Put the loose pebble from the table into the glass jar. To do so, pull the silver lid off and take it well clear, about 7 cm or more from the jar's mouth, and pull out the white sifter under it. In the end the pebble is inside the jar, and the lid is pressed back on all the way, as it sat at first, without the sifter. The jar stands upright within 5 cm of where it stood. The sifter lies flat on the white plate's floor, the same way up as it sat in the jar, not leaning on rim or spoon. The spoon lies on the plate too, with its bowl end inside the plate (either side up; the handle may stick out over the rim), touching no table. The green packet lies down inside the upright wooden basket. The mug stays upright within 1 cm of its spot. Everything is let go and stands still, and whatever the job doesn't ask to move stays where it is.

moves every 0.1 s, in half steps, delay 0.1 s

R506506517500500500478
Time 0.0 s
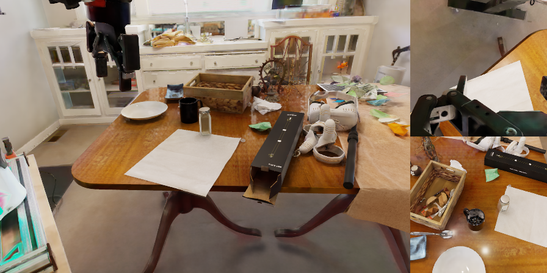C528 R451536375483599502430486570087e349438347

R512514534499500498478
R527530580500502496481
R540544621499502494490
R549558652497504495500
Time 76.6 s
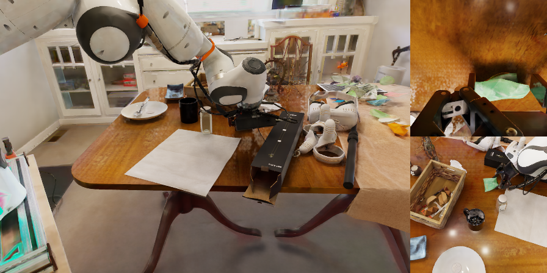C528 R534615485503585553400507494064e446505393

R498502496500502500460
R498502496500500500460
R496502497500500500460
R496502497498500501460
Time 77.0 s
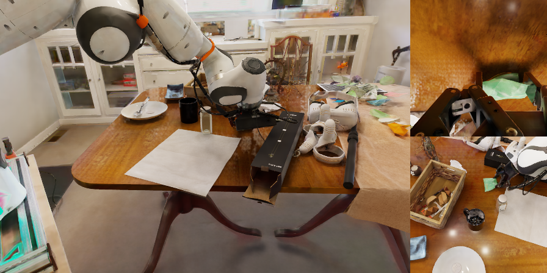C528 R535615485504584553400507495053e446505393

R496502497
R496500497
R496500497
R496500497
R496500497
R496500497
R496500497
R496500497
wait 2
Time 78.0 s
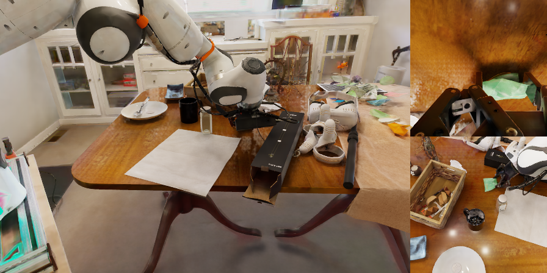C528 R534615485504585553400507495053e446505393

hold
hold
hold
hold
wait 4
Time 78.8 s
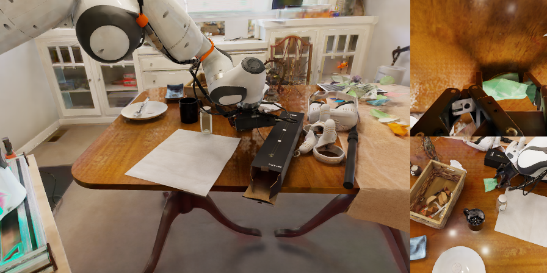C528 R534615485503585553400507495053e446504393

hold
R497486504502502499490
R495472504
R492438511504508498490
R491404513504512498490
R484364532505518497490
R474334548508522498490
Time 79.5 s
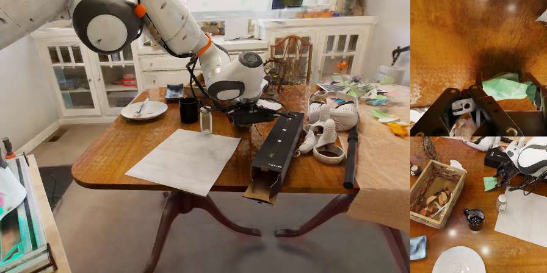C528 R533609486505585552400507498053e445498393

R462322565508524498490
R452322576508524498490
R441346595508526498490
R434370607507528497490
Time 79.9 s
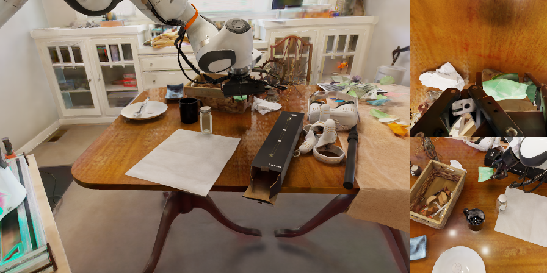C528 R529585496512584554401508509053e439483396

R425410625507528497490
R416440640507528497490
R414470648507526497490
R416488653507526497490
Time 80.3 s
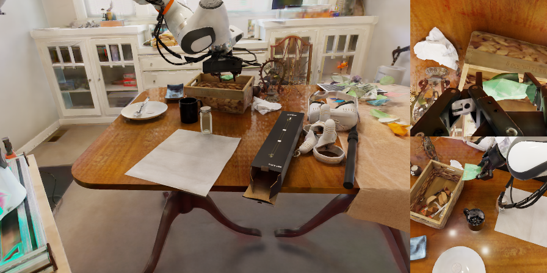C528 R518571514520582553403509522053e428474406

R420498656507524497490
R425498662509524496490
R436502662510522493490
R442512661510520493490
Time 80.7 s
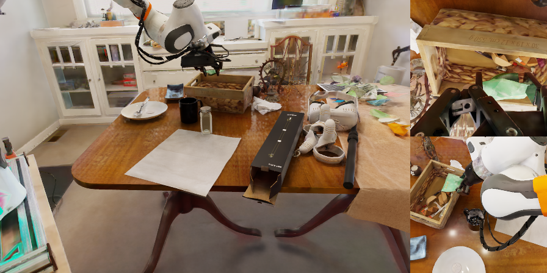C528 R502570534527582551407509535053e417476420

R461534641508516494490
R477554622508512494490
R498576594506506495490
R513590574505502496490
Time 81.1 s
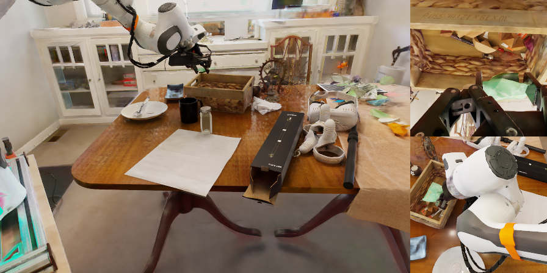C528 R493573551533580550410509543053e409484431

R523596558
R524598550
R520586546
R514574544
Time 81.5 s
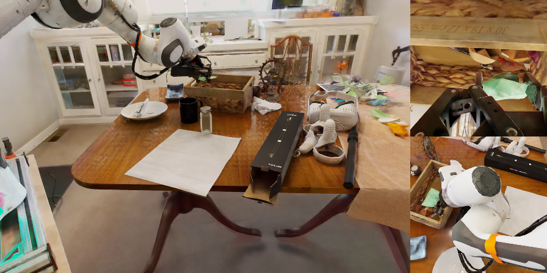C528 R495587556535580549411511545053e409499436

R515560541
R514550538
R515544535
R515540531
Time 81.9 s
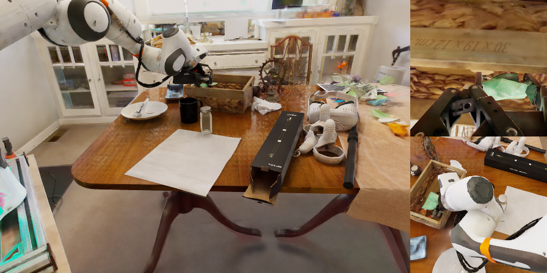C528 R496593559535580550411511545053e410509437

R512532525
R510524520
R508516516
R506512513
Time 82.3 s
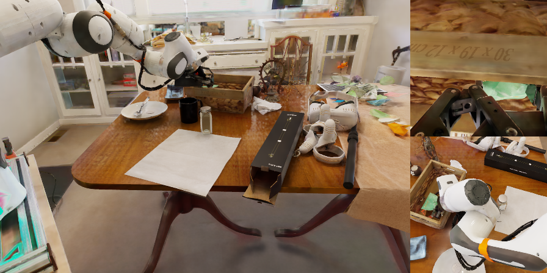C528 R497596561535579550411511544053e411516437

R505510511
R504510509
R505506511
R503494516506498499490
